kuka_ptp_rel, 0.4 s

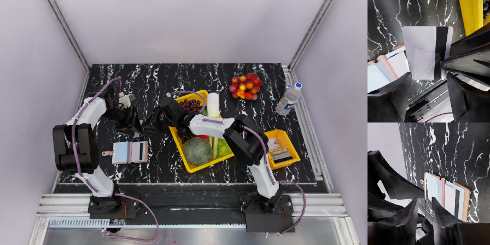R joints 52 123 84 6 -12 71, 310 193 107, 35 78 -53, -4 -55 -83, 18. L joints 3 97 68 -56 34 6, 285 231 102, 11 -55 -83, -11 -83 54, 52. Camera -172 14 963, 50 1 -86, 0 -100 -1

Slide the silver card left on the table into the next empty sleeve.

R: GRIP(7.5)
L: PTP_REL {A1 0.00, A2 0.00, A3 0.00, A4 0.00, A5 -0.05, A6 0.00}
L: GRIP(46.3)
